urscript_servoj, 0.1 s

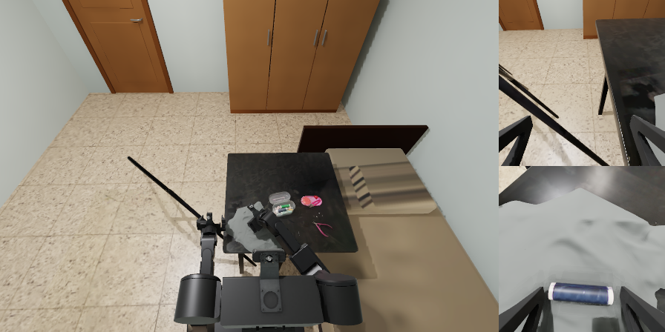R joints -22 7 36 -91 -21 7 73, 434 15 34, 36 38 -85, 71 -70 -1, 75. L joints -4 -5 2 105 4 0 -33, 441 241 70, 93 2 -38, 2 -100 -2, 99. Camera -98 65 1167, 63 -2 -78, -2 -100 1
servoj([-0.3790, 0.1211, 0.6334, -1.5933, -0.3668, 0.1247, 1.2818]) # right
rq_move(64) # right
servoj([-0.0762, -0.0927, 0.0333, 1.8343, 0.0759, 0.0007, -0.5745]) # left
rq_move(2) # left

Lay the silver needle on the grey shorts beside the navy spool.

servoj([-0.3823, 0.1185, 0.6358, -1.5976, -0.3682, 0.1225, 1.2862]) # right
rq_move(0) # left
